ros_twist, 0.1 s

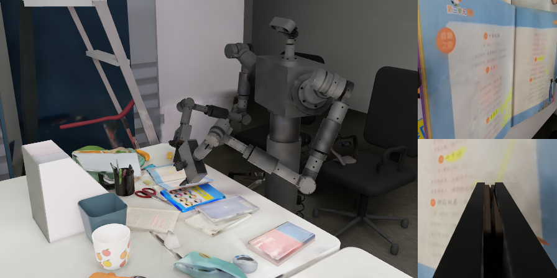R 426 -162 47, 38 51 -77, 5 -84 -53, 0. L 492 127 111, 21 -68 -70, 5 -71 70, 78. Camera 934 1675 846, -32 -88 -34, -94 34 0

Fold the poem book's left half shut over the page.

right_twist: {linear: {x: 0.000, y: 0.016, z: -0.019}, angular: {x: 0.00, y: 0.00, z: 0.00}}
right_gripper: {position: 0.000}
left_twist: {linear: {x: 0.000, y: 0.016, z: -0.051}, angular: {x: 0.00, y: 0.00, z: 0.00}}
left_gripper: {position: 0.078}
